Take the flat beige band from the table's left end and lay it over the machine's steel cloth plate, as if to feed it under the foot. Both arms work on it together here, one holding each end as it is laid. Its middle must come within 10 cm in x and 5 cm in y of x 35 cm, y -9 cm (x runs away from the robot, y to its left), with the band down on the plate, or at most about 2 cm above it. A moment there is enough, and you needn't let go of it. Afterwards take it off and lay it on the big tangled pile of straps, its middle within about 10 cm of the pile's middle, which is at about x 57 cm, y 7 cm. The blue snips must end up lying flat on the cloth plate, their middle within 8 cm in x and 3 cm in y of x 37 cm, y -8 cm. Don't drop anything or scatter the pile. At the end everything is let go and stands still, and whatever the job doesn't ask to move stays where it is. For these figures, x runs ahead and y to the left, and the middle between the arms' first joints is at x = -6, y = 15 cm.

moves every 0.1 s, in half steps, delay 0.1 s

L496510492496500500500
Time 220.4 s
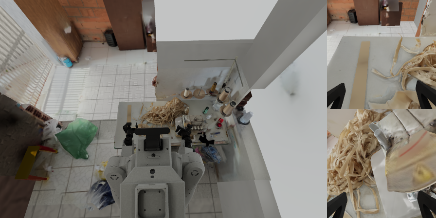C563 R547834371493559580586544475089e527820223 L426838383496539592600500505089e439825225

L489518485494498500500
L478546463484498501494
L468568446476496501494
L457592428468496501489
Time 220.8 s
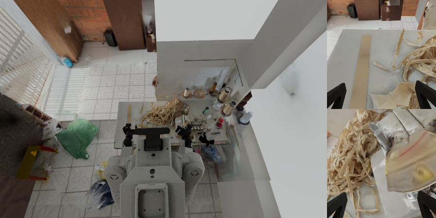C563 R547834371493559580586544475089e527820223 L424844379495546589600501505085e438824222

L456602420466496500492e474476459
L458596422468496503490e472478463
L459588428470496503494
L465568444476496501493
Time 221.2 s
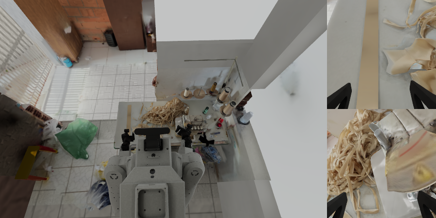C563 R547834371493559580586544475089e527820223 L417863364493564576600503507072e434820215

L472554457482498501500
L481534473488498501500
L487520483492498500500
L494506496
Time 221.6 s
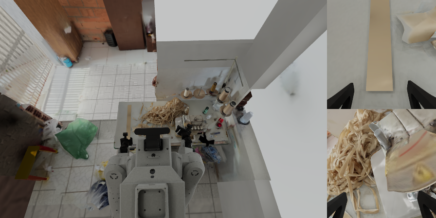C563 R547834371493559580586544475089e527820223 L412873356491573568600505508067e432818212

hold
hold
hold
L498498502
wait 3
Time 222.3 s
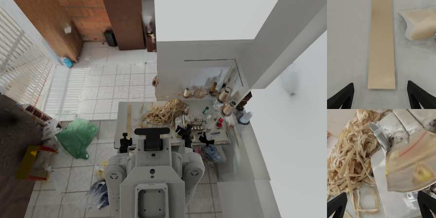C563 R547834371493559580586544475089e527820223 L411874355491574567600505508067e432818213

hold
L498502506
L498506510
L497506512
L499506516
L499506516
L497506514
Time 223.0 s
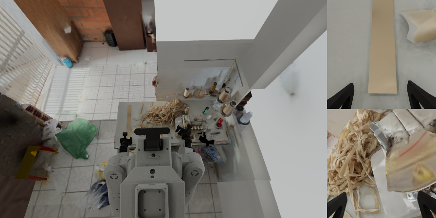C563 R547834371493559580586544475089e527820223 L411875357491574567600505509067e431819214

L497506514
L499508516
L499508516
L499506516502502500495
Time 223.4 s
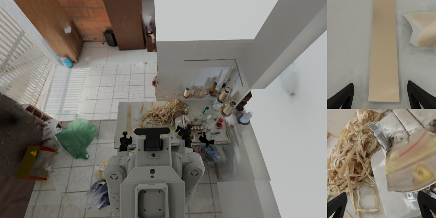C563 R547834371493559580586544475089e527820223 L410877359491574567600505509067e431820216

L499506514502502502495
L497508514
L500508510
L498508506
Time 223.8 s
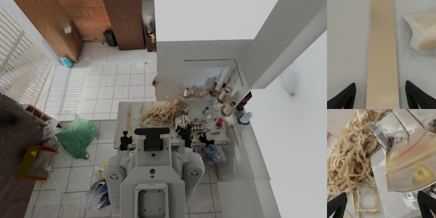C563 R547834371493559580586544475089e527820223 L410878361491574567600504508062e431821218

L500510502
L500512502
L500512502
L500510502
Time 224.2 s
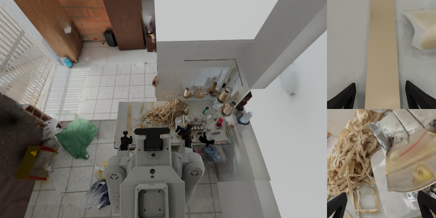C563 R547834371493559580586544475089e527820223 L410880362492574567600504508062e430822219

L500512502e488500501
L500516500e488500501
L500520498
L500500500500500500500
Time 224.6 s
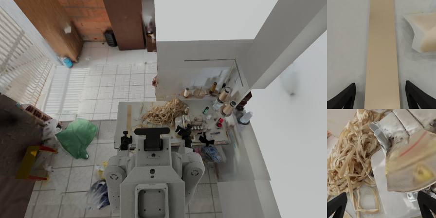C563 R547834371493559580586544475089e527820223 L410880363492572569600504507062e429822219

L500500500
hold
hold
L500504500
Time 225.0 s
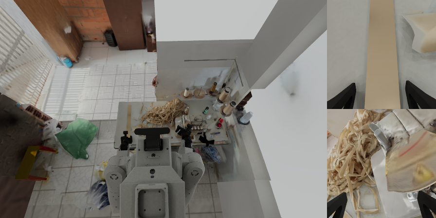C563 R547834371493559580586544475089e527820223 L410880363492572569600504507062e429822219

L500508500
L500508500500500500460
L500506500500500500460
L496506498500500502460
L494500496500498502460
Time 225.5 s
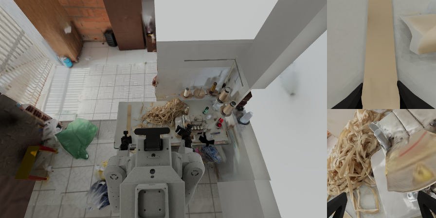C563 R547834371493559580586544475089e527820223 L411880363493572569600504507041e429822219

L496500496500498500460
L498502496498500500460
L498502496
hold
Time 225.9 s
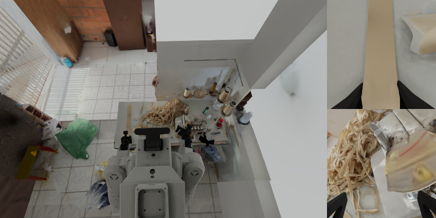C563 R547834371493559580586544475089e527820223 L411880363492572569600504507041e429822219

hold
hold
R500500500500500500460 L500488500502500500490
R500500500500500500460 L498474502504500500490
R500500500500500500460e546504492 L498438504512502501490
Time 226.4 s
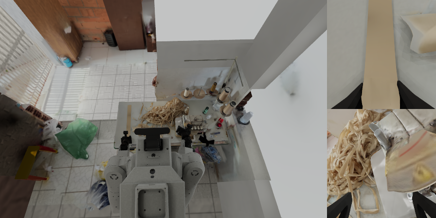C563 R547834371493559580586544475066e528820223 L411880363492572569600504507041e429821219

R500500500500500500460e563504489 L498408510518502503490
R502500500500498498460 L497380514522504501490
R506502498498500498474 L497368516524506501490
R486502493500500502506e557496485 L497358516526506501490
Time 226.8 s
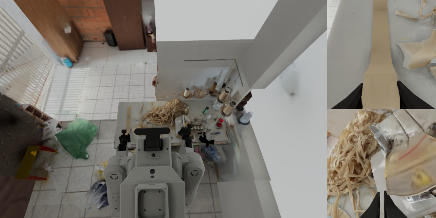C563 R548834372494559580587543475003e536820222 L410862365493564577600504506041e428819215

R474500489502498502512e581492476 L499358516526504503490
R467504478502492498533e592484466 L501362514526506501490
R467506472500492496524 L501362514526508499490
R453506472502488498536 L499364512524512499490
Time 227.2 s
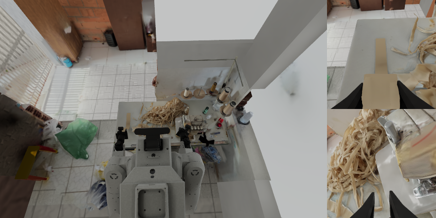C563 R542835369491558581587544478024e544818218 L409835368495550587600504504041e425818213

R449504472504488498525e558478469 L503366512522516499490
R445510471508478496530e589476474 L504370510522518499490
R447514474510468492518 L504376508522520499490
R457520482512462491511 L506380508520522499490
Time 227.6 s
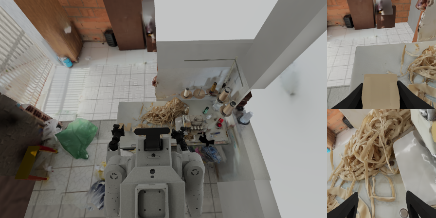C563 R531834365482553583589544491064e554815213 L409810369505537593600502494041e418817214

R462522488512460491500 L506382508518522499490
R468526493512460491500 L508388508518524499490
R470522497514460493500 L512394507518526499490
R468520497516460493500 L524408503516530499490
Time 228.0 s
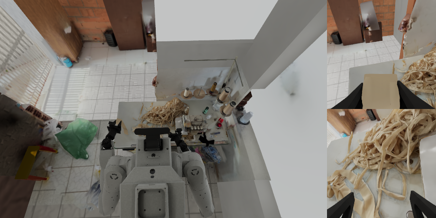C563 R522837363461546580590539521070e573812215 L410789370521526594598501478041e409817219

R470520497516460491500 L532418501514532499490
R470520497514460491500 L548432502512538499490e422486536
R472518499514460493500 L554442502510542498490e416482540
R472516503516460493500 L566458501508546500490
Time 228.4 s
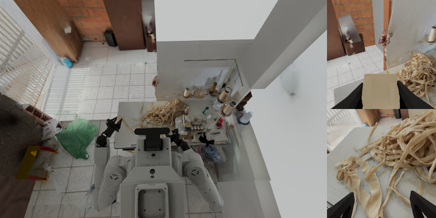C563 R514840361441540571581532550070e590811224 L418774369544517588589501455041e397816225

R472518503516460493500 L568470503506546502490
R474518503516462493500 L580482500504548502490
R476516503516462491500 L582488498504550502490
R476516503516462491500 L580490494504550500490
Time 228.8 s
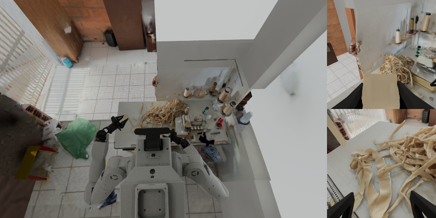C563 R505844360423535553561520576070e602811239 L435770368573515566567502426041e380812237

R474516505516462493500 L574490493504550500490
R476514509516462493500 L574490493504550502490
R476514509516462493500 L572492495504548502490
R491506512512480497500 L542488500504530502490
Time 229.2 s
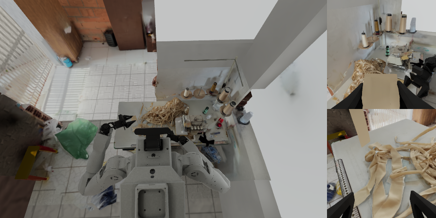C563 R498847358413534535540510591070e607812251 L449771366590515540541501409041e371809249

R497506514510484498500 L536486502504524500490
R500508502504490498500 L532492499504520500490
R492512502506484496500 L546494498502526500490
R502502510506492498500 L536488502504522500490
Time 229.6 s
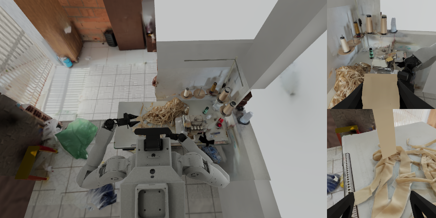C563 R495849358409534524527504596070e608813259 L457771365596515523523501403041e366807261

R500500508504492500500 L542488502504526500490
R508500506 L538488500504524500490
R504506502502496498500 L542490502504526500490
R506502502 L538488502504524500490
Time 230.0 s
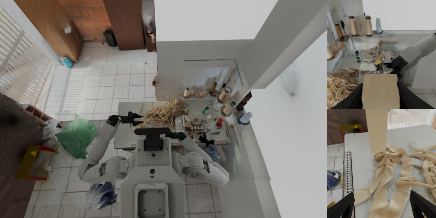C563 R494849359408534520522501598070e608814262 L467770363599515504504501400041e365807275

R508500504 L544488502504528500490
R510500502 L544488500506528498490
R508500502 L534488504506520498490
R508500502 L522488505504512498490
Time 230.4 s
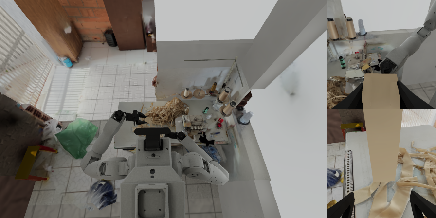C563 R493849359408535519520500598070e609814263 L474770363598514488488501401041e367807285

R508500502 L514492503502510500490
R504500502 L510498500502508500490
L504494504
L500494502
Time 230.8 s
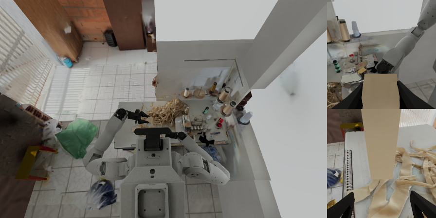C563 R494849359408535520521500598070e610813263 L476770363597514482482502402041e369808291

hold
hold
hold
hold
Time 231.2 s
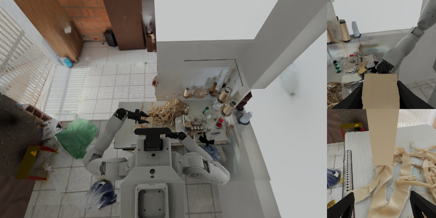C563 R494849359408534520521500598070e610813263 L476769363597514482482502402041e369807291

hold
hold
hold
hold
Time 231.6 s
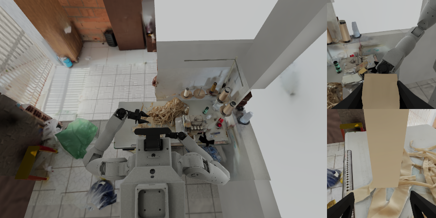C563 R494849359408534520521500598070e610813263 L476769363597514482482502402041e369807291

hold
hold
hold
hold
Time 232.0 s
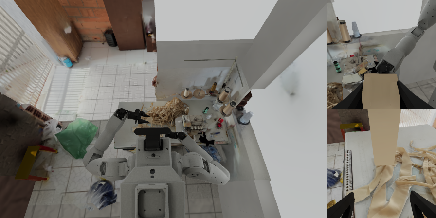C563 R494849359408534520521500598070e610813263 L476769363597514482482503402041e369807291

hold
hold
hold
hold
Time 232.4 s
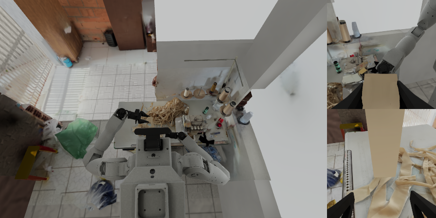C563 R494849359408534520521500598070e610813263 L476769363597514482482503402041e369807291

hold
R490502502
R480506505
R457508512
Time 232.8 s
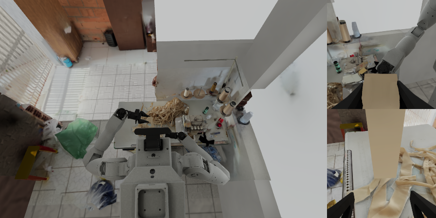C563 R494849359408534520521500598070e609814264 L476769363597514482482503402041e369807291

R439508519500502502500
R435502519500500504494
R443498517500500502494
R463498514500500500493
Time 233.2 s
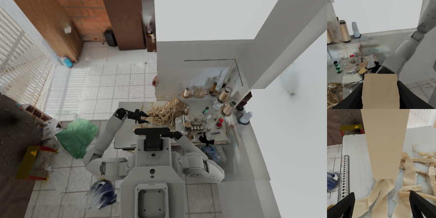C563 R483851362408533520521501598067e602819267 L476769363597514482482503402041e369807291

R477498511
R492500506500502500460
R498502502500500500460
R500502500500500498460
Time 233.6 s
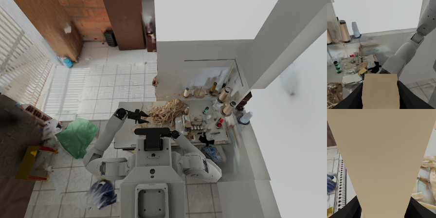C563 R479850363408533520522501598045e598821269 L476769363597514482482503402041e369807291

R500502500500500498460
R498500498500500500460
R498500498500500500460
hold
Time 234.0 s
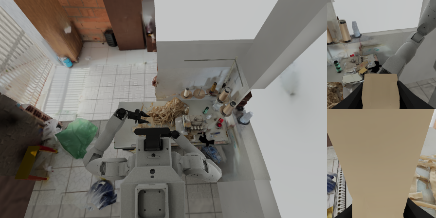C563 R480851363408533520522501598041e598821269 L476769363597515482482503402041e369807291

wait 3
R510502496500500498490 L498506502
R522502495500502496490 L496512504500502504490
R553508488498504492490 L494528508502504510490
R577514482499506488490 L491540512503506514490
R605516471497508484490 L487552515505506516490
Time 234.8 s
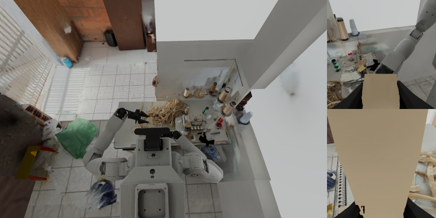C563 R485852363410537522524500597041e602818266 L476772364596518480479503402041e369807292

R620518461495508482490 L485560517505506518490
R628518454493508482490 L491570518505508520490
R624518452491508482490 L497576518505508522490
R576512463494504490490 L499546514503504514490
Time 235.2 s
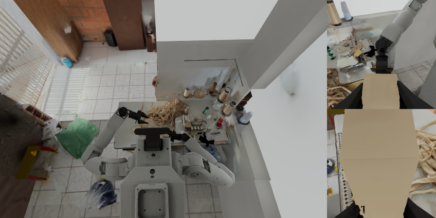C563 R508854358416547527530499595041e617806259 L474785366592530475473503404041e367804295

R570510465494504490490 L507552514505506512490
R545504478496504494490 L506536510504504508490
R567504473496504492490 L513562515503504512490
R553506476496502494490 L510538510504502506490
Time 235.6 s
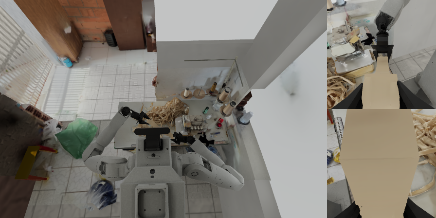C563 R522855353421554528533500594041e627794254 L475795368588539473469503405041e368804298

R573508477494506490490 L523568517505506512490
R551506478494504492490 L515544515504504508490
R577506478494506490490e533438479 L527570521503504512490
R591512476493506488490e537430482 L539586526505506512490
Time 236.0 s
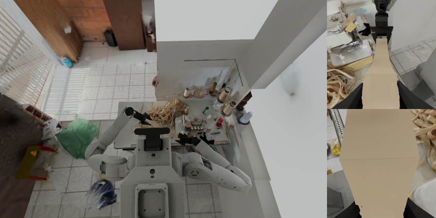C563 R534856351425560530537500593041e633784251 L479807370584546471465503406041e372806301

R611514479493508486490e539420484 L548616534507508516490e544518540
R609524477491506484490e537424490 L560608535505508512490e554522545
R605526485491508486490e527440489 L558600541507506512490
R595530490491508488490 L560594545508504510490
